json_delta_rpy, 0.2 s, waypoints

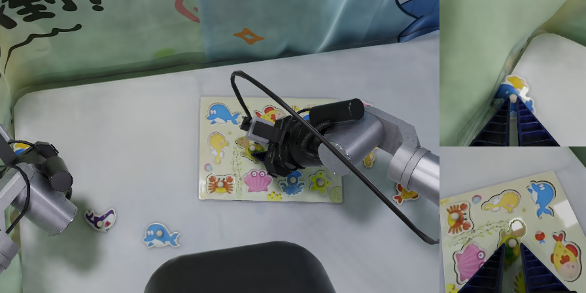R 388 -131 19, 24 56 -79, 91 -41 -1, 25. L 445 345 18, 53 32 -79, 50 -86 0, 11. Camera 123 -13 1134, 24 -4 -97, -15 -99 0

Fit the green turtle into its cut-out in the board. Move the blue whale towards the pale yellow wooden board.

{"right": {"position": {"x": -0.8, "y": 4.6, "z": 18.6}, "rotation": {"roll": 0.0, "pitch": -0.3, "yaw": -0.1}}, "left": {"position": {"x": -0.1, "y": 0.2, "z": -0.1}, "rotation": {"roll": -0.4, "pitch": 0.3, "yaw": -0.1}, "grip": 0.00}}
